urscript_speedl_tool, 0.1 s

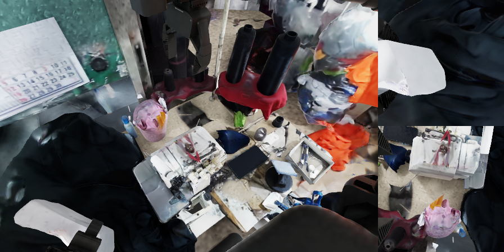R -14 312 391, -9 99 -9, -69 0 72, 85. L -263 560 19, -33 90 30, -41 15 -90, 56. Camera 699, 0 83 55, 100 0 0

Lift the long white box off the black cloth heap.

speedl(in_tool([0.000, 0.000, 0.000, 0.00, 0.00, 0.00]), a=5) # right
rq_move(23) # right
speedl(in_tool([0.000, 0.000, 0.000, 0.01, -0.03, 0.01]), a=5) # left
rq_move(211) # left
